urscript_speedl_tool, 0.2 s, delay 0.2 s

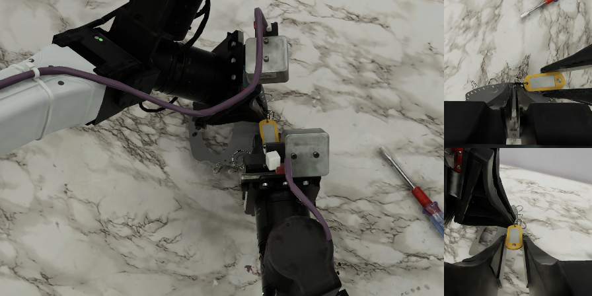R 60 643 276, -5 6 100, 100 0 5, 20. L 50 656 323, 86 51 -1, -1 0 -100, 2. Camera 755, 0 92 38, 100 0 0

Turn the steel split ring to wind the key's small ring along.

speedl(in_tool([-0.005, -0.006, -0.001, -0.03, 0.00, -0.01]), a=5) # right
rq_move(255) # right
speedl(in_tool([0.005, -0.004, 0.002, 0.05, -0.41, 0.05]), a=5) # left
rq_move(255) # left
